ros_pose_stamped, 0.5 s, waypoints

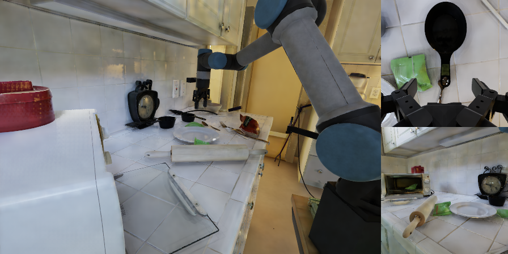R 631 421 102, 0 0 -100, 82 -57 0, 85. Camera -410 495 317, 95 -2 -31, 0 -100 6
pose: {position: {x: 0.6312, y: 0.4214, z: 0.1022}, orientation: {x: 0.885, y: 0.465, z: 0.002, w: 0.001}}
gripper: {position: 0.0850}

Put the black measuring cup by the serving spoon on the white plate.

pose: {position: {x: 0.6371, y: 0.4263, z: 0.0683}, orientation: {x: 0.886, y: 0.465, z: 0.002, w: -0.002}}
gripper: {position: 0.0486}
